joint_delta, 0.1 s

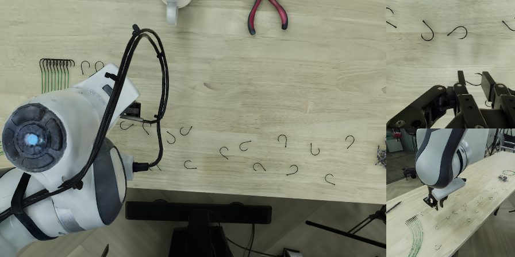R joints 19 41 -4 -112 3 155 17, 590 160 53, 3 0 -100, 7 100 1, 28. Camera 645 -10 751, -15 2 -99, 1 -100 -2

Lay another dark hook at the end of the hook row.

R517555480591539444609472
